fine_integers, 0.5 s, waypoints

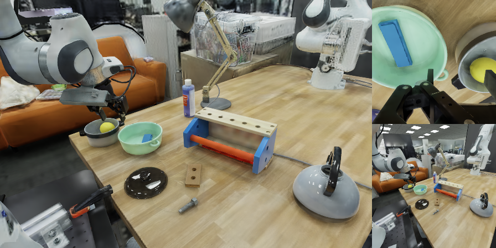R 308 386 106, 20 23 -95, -73 69 1, 69. Camera 175 -340 446, 44 76 -48, 85 -52 -5
30801,38620,10629,-11265,26197,1909,6862

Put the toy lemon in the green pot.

27036,45766,7883,-11544,25745,2000,6813
